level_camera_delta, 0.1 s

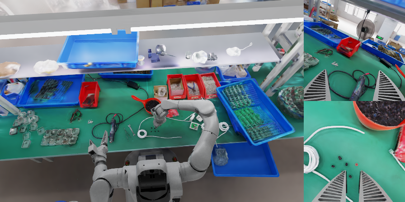R 31 1341 618, -5 99 12, 83 -3 56, 31. L -405 1176 462, -30 36 89, 86 -30 41, 119. Camera 1407, -1 84 55, 100 2 0

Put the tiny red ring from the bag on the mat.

R498452471501500501520 L500500500500500500501
